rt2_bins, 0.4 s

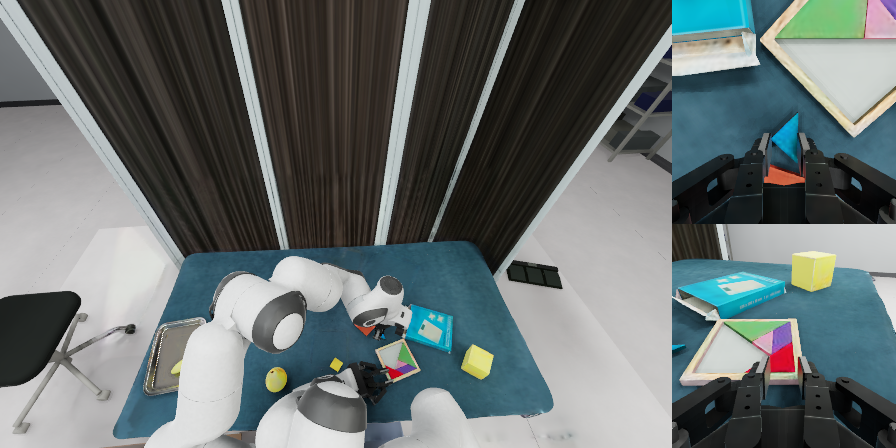R 242 -181 25, 30 -89 -35, -95 -32 0, 26. L 399 -180 24, -1 0 -100, -90 43 1, 23. Camera -47 -15 1090, 69 -1 -72, -2 -100 -1

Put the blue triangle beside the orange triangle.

0 128 128 128 127 127 129 177 128 129 128 129 127 127 233
